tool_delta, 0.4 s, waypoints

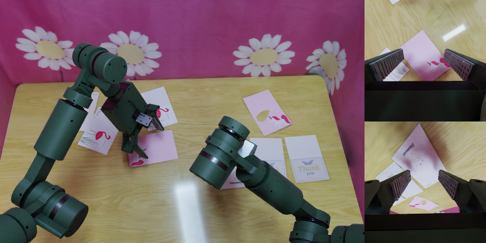R 142 878 342, 14 97 21, -84 1 54, 61. L -83 886 389, 34 92 -17, -44 0 -90, 85. Camera 929, 0 89 46, 100 0 0

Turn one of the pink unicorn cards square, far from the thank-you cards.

R500500500500500500499 L497501507500500500475
